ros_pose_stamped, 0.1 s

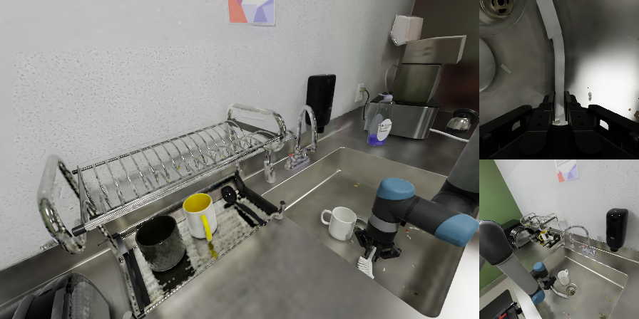R 469 95 -138, -1 0 -100, -100 -6 1, 11. Camera 368 664 510, 73 -49 -48, -60 -80 -10
pose: {position: {x: 0.4689, y: 0.0954, z: -0.1383}, orientation: {x: 0.729, y: -0.684, z: -0.001, w: 0.003}}
gripper: {position: 0.0107}

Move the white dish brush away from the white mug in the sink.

pose: {position: {x: 0.4696, y: 0.0710, z: -0.1036}, orientation: {x: 0.729, y: -0.684, z: -0.001, w: 0.002}}
gripper: {position: 0.0000}
